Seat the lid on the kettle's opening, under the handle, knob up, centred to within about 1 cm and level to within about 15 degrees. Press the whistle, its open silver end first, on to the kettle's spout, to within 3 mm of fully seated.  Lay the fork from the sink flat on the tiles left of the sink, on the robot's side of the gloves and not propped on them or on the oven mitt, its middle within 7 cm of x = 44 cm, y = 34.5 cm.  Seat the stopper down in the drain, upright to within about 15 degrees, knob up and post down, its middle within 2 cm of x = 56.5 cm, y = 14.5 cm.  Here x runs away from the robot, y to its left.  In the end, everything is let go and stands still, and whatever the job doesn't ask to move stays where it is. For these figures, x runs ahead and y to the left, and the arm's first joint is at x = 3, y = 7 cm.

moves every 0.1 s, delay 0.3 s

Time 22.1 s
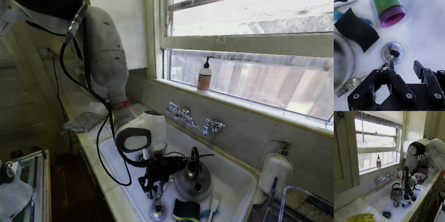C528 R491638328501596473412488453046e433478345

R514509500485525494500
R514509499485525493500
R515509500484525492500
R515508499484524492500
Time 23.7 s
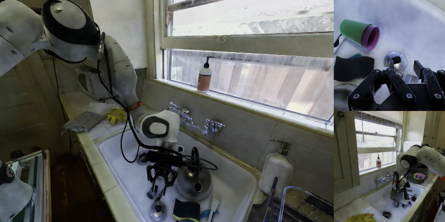C528 R494641331485584448402496522046e427495363

hold
R500497499
R500497499
R499498500
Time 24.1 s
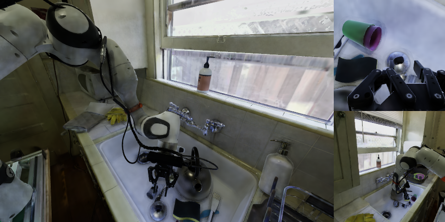C528 R495642330486583446402498522046e427497364

R499498500
R498498501
R498498501
R498498501
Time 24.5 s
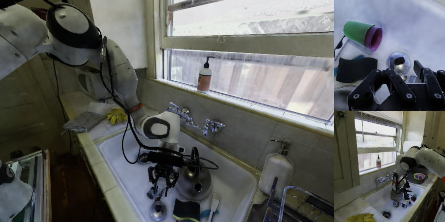C528 R495642330486583445402498521046e426497365

R498499501
R498499501
R498499501
R498499501
R498500500
R498500500
R498501500
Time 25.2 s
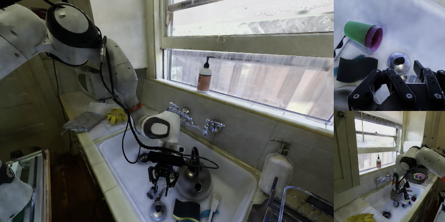C528 R495641330486582445402498521046e426497364

hold
hold
hold
hold
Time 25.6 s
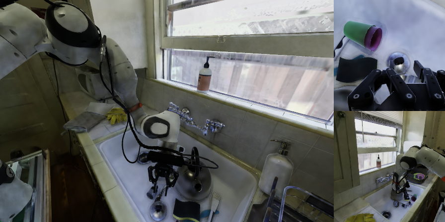C528 R495641330486583445402498521046e426497364

hold
hold
hold
hold
hold
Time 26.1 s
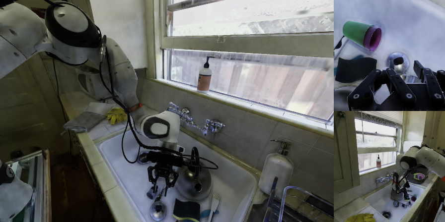C528 R495641330486583446402497522046e427497364

R499514496501498500500
R498526492503496499500
R499526491502496499500
R500530487502495499500
R502530487501495500500
R502530488501494500500
R503528489501495500500
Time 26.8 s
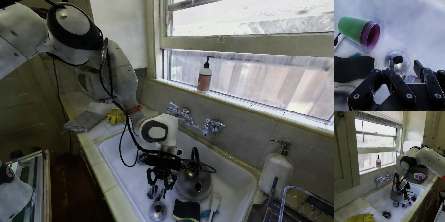C528 R493646330487584448402498521046e428498363

R504525490500495500500
R504521491500496500500
R505516493500496500500
R506515494500496500500
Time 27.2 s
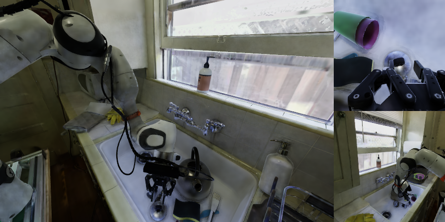C528 R492652327488585449402498519046e431501363

R507515495499497500500
R506517494499497501500
R507518494499497501500
R507518494500497500500
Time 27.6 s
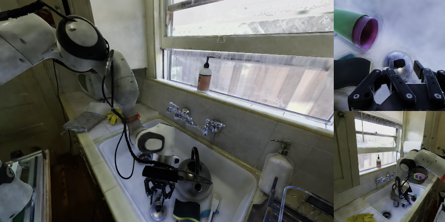C528 R492655326489585449402498518046e432503363

R507515494
R507512495
R507510496
R507509497
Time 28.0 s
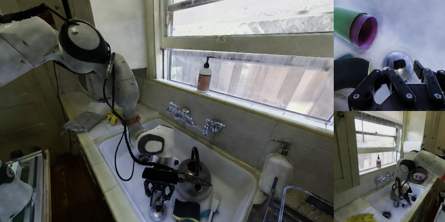C528 R491658325489585449402498518046e432505363

R507508497
R506508497
R505506497
R504504498
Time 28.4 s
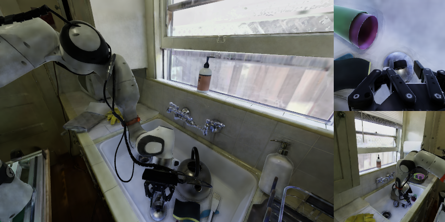C528 R492659325489585449402498517046e433506362

R502501499
hold
R500497500
R500497500
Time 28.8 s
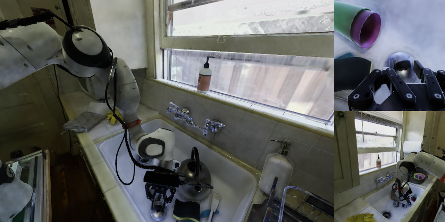C528 R493661324490585448401498515046e433508363

R499497500
R498498501
R498498501
R498498501
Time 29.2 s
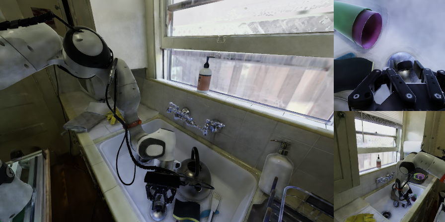C528 R494661324490585449401498515046e433509363

R498498501
R498498500
R498498499
R498498499
R498498499
R498498499
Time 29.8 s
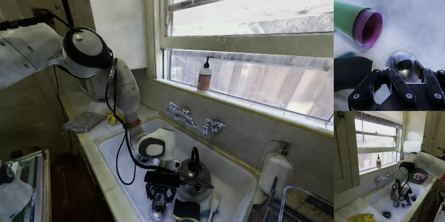C528 R494661324491585449401498515046e433509363

R498499500
R498499500
R498499501
R499498501
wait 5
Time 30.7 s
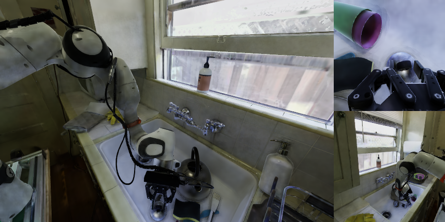C528 R493660324490585449401498515046e433508363

hold
R500501500499500500460
R500501500499500500460
R500501500499500500460
R500501500499500500467
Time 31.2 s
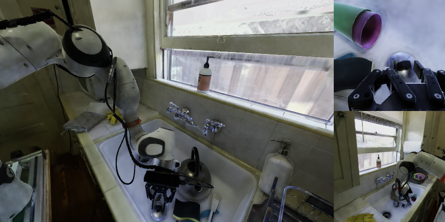C528 R493660324490585449401498515045e433508363

R500501500499500500469
R501501500500500500469
R501501499500500500469
R502501499
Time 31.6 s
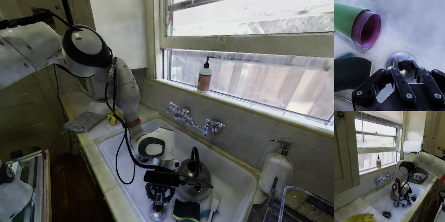C528 R493660324490585449401498515031e433508363

R502501499
R502501499
R502501499
R502501499
R502501499
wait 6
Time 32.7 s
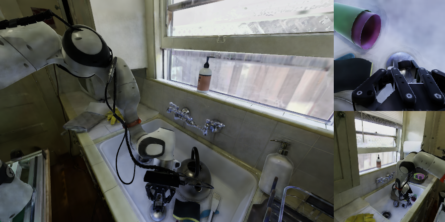C528 R493660324490585449401498516031e433508363

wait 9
R499483501
R499466501
R502451505502496501490
R503440508503492501490
R503437514506485502490
R502439517508479504490
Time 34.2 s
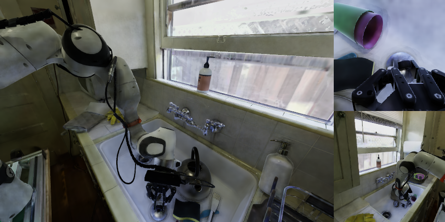C528 R494658324491585448401498515031e433506362

R502443519509475504490
R503446519509473503490
R504448519509471502490
R504450519508471502490
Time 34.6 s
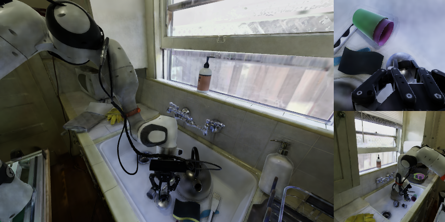C528 R499644329497587451400497501031e430495360

R504453520507470501490
R503456520507470501490
R503462520506470500490
R503466519505470500490
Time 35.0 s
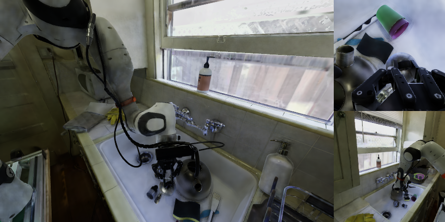C528 R505632335508590457403496475031e427483356

R504472519504470499490
R504477519503470499490
R504483519503470499490
R505488519502470498490
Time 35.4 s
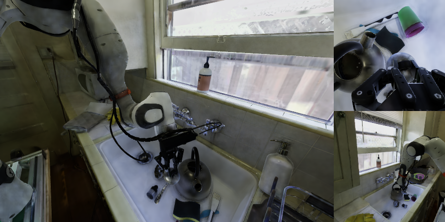C528 R510622342519592465414499449031e424475352

R506493518501470497490
R507497518500470496490
R509501517499470496490
R510504517498470495490
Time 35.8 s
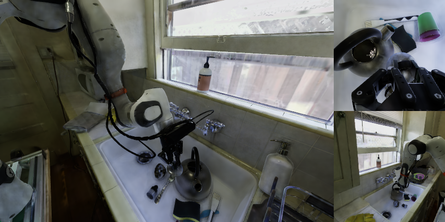C528 R514619348530591473431501427031e423473350

R507504512498478496490
R507504511497480495490
R508503513497480495490
R510501515497480494490
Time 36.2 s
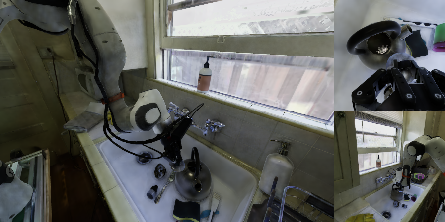C528 R517619353539590482453503412031e424475351

R508500511498485495490
R508499509498487496490
R508499509497487496490
R509498510497486495490
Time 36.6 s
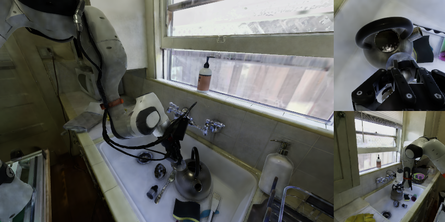C528 R518621356545588487468503405031e424479355

R509497510497486495490
R508498511497486495490
R507498509498488496490
R505496507499491496490
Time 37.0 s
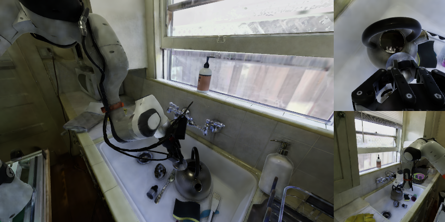C528 R520622358548587490477501403031e424482358

R504495504499494497490
R503494503499495497490
R503493504500496498490
R502493504500496498490
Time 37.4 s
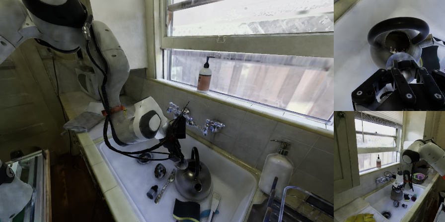C528 R521623360551586492484500401031e423485360

R501494502500497498490
R500496501
R498499499
R497500498
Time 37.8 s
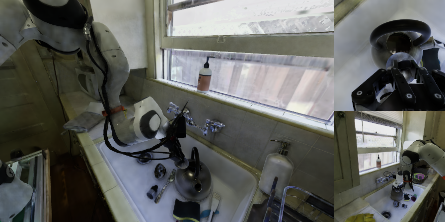C528 R522623361552585493487500401031e423486361

R497500498
R498500498
hold
hold
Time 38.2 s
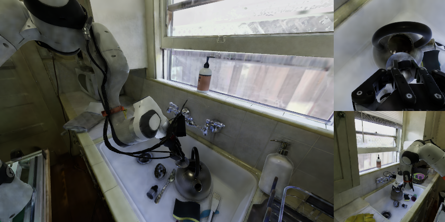C528 R522622361553584494489500401031e422486362

hold
hold
hold
R511501500500500497490
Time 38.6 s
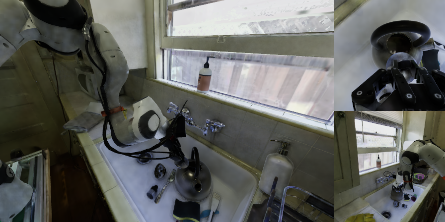C528 R522622361553584493488500401031e422487362

R522503499499500494490
R529505498499500491490
R532509499498499491490
R530511501498499491490
R523511503499499494490
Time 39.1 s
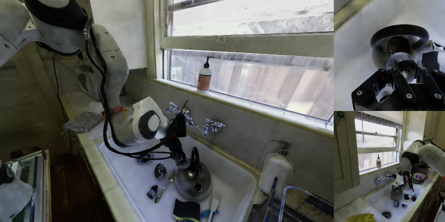C528 R524621360555583493487501401031e422488363

R520509504499499495490
R518507504500500495490
R518505503500500495490
R517506503500501495490
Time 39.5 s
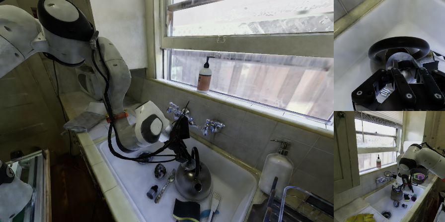C528 R531623359561579492488499401031e421496367

R516507503500501496490
R515507504501501496490
R514507504501501496490
R511506503501501497490
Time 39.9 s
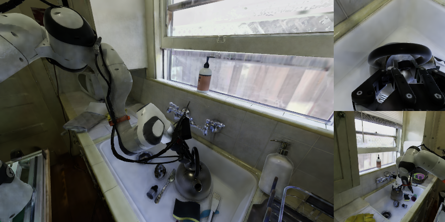C528 R534623359564576492489499401031e421500369

R509506503
R506506504
R506505504
R505504504502502499490
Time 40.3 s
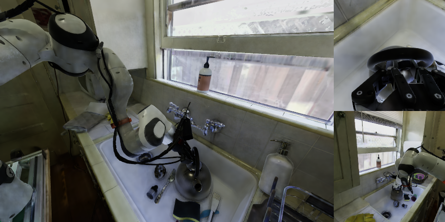C528 R537624358566574492490498401031e421503370

R505504503502502499490
R504504503
R503504501
R501502501
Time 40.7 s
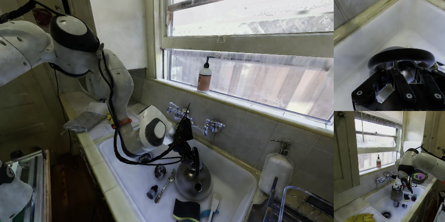C528 R537624359567574492489499401031e421505371

hold
hold
hold
hold
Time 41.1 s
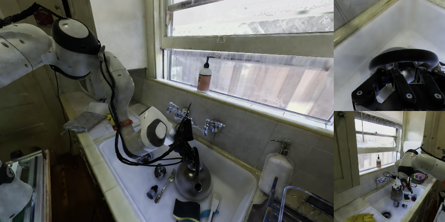C528 R538625359567574492488500401031e421506371

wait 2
R498502499
R498504499
R498506499500500502490
R498508499
R498508499
R499507499
R499507499
R499506499
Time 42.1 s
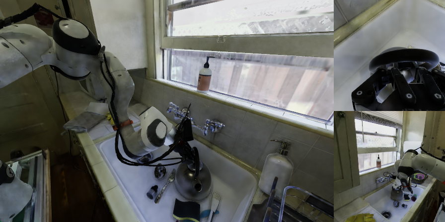C528 R538625360567574492488500401031e421507371

R500506499
R500505499
R500504499
R499503500
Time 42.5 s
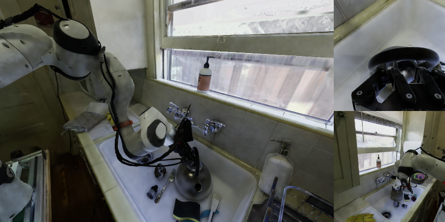C528 R538626359567574492488499401031e422507371

R499502500
R498501499
R498501499
R498501499
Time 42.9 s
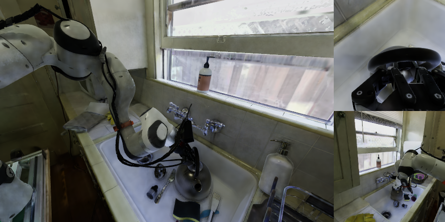C528 R538627359566574492488500401031e423507371

R498501499
R498501499
R498501499
R498501499
R498501499
R498501499
R498501499
R498501499
R498501499
R498501499500500500514
R498501499500500500514
R498501499500500500514
R500498500500500500508
R504494501
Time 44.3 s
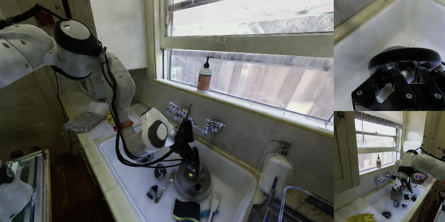C528 R538627359566574492488500401034e423507371

R506493501
R506493501
R505493502
R504495502
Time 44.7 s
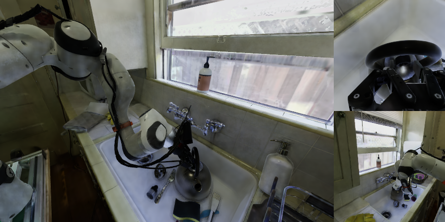C528 R537629359565575491488499401045e423507371

R502497503
R501499502
R492492502
R484483502
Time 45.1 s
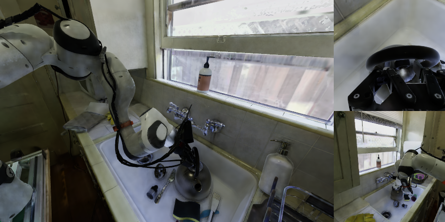C528 R538627359566575492487500401045e423507370

R476475502
R469470501
R465468501
R463468499
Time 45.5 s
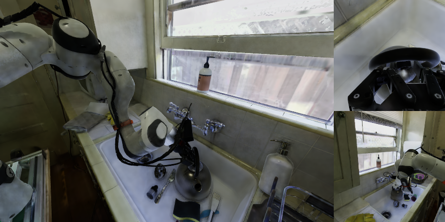C528 R537625360566574492488500401045e421505371

R470477497
R478486495
R486494494
R492497494
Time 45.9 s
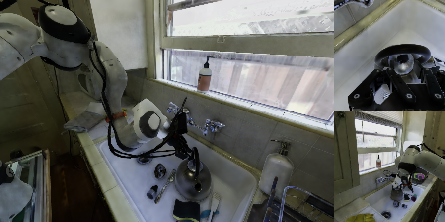C528 R531616362567574492488500401045e414498372

R495498495
R496498497
R497498500
R498498501
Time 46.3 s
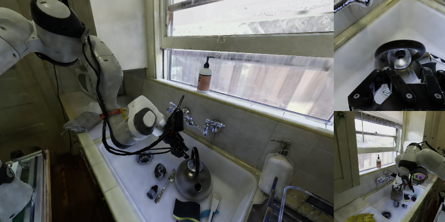C528 R527614361566575492488500401045e412494372

R499498502
hold
hold
hold
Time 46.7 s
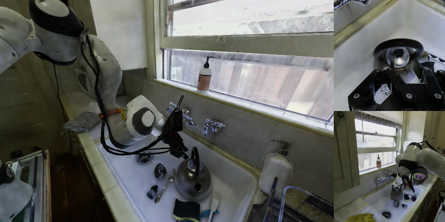C528 R526614360566575491488499401045e411494372

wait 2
R489509502500497504493
R476518505499494508493
R465526508499491512495
R470522507500493511500
R469521508501492511492
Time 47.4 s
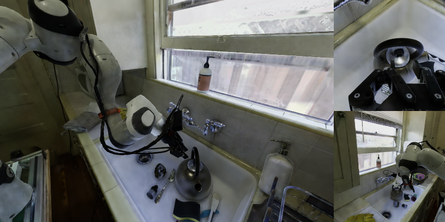C528 R525615361565575492489498401040e411493372

R468521508501492512492
R463525509501490514495
R470520507501492511500
R470520507502492511500
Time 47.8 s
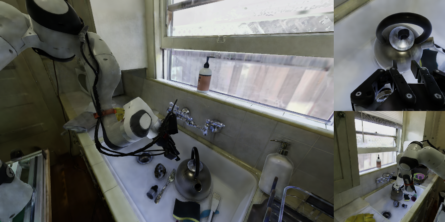C528 R515622363557582495498496400032e413491370

R468522507502491511500
R463525508502491513500
R470521506501493511500e522493482
R474518505502493509500
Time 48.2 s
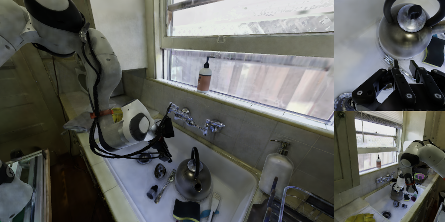C528 R506628365548588500507496400030e417488366

R478515503501494508500
R479515503501494507500
R481514502501495507500
R484512501501496506500e515499487
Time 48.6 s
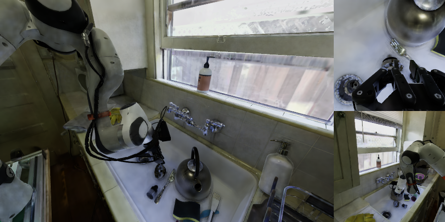C528 R497634368539592505516498401030e422487362

R487510501501497505500
R490509500501498504500
R490509500501498504500
R490509500500498504500
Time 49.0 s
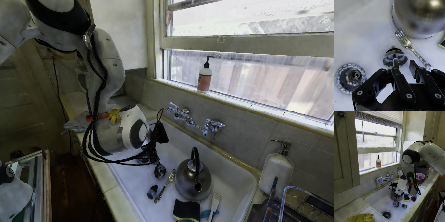C528 R491638369533594507522500402030e425486360

R489509499500498504500
R492508499500499503500
R496506498
R497505498e507500493
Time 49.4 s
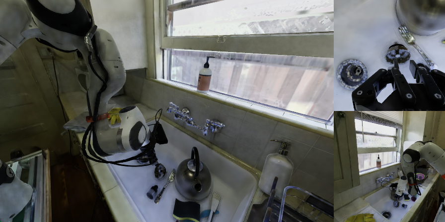C528 R489639370530595509524501403030e427486358

R498505497
R499504497
R499504495
R499504496
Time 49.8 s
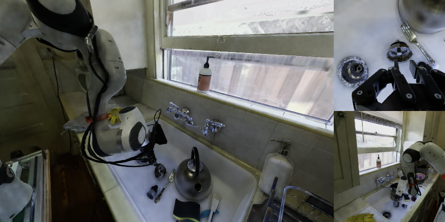C528 R488640370529595510526502403030e427486358

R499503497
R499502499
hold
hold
